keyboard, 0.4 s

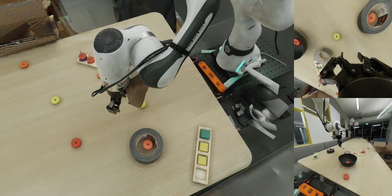R -105 692 335, -3 100 2, -33 1 -95, 59. Camera 795, 0 89 46, 100 0 0

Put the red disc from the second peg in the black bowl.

> a32 f1 w48 x1
